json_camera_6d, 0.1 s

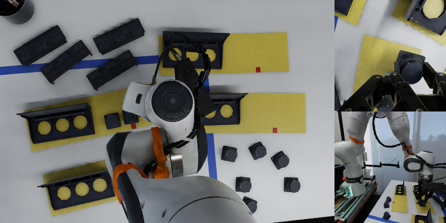R -20 -1 888, -9 4 100, 46 89 1, 40. Camera 966, 6 -5 -100
{"arm": {"position": [-0.020, -0.001, 0.888], "rotation": [0.883, -0.459, 0.098, 0.461, 0.888, 0.008], "gripper": 0.040}}

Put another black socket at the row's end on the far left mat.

{"arm": {"position": [-0.045, -0.002, 0.925], "rotation": [0.884, -0.460, 0.086, 0.464, 0.886, -0.024], "gripper": 0.000}}
